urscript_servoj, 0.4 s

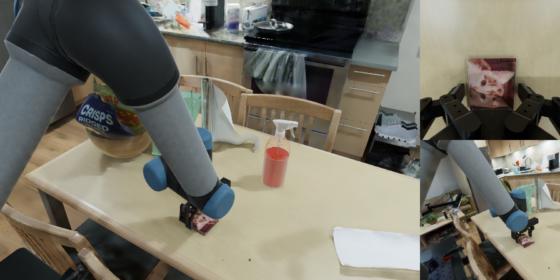R joints -194 -47 114 -157 -90 83, 560 0 16, 0 0 -100, -99 13 0, 85. Camera 2 -348 719, 73 41 -54, 50 -87 1
servoj([-3.3833, -0.8158, 1.9915, -2.7484, -1.5707, 1.4559])
rq_move(0)

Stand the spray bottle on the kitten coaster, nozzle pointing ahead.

servoj([-3.3885, -0.9265, 1.9395, -2.5848, -1.5706, 1.3850])
rq_move(69)
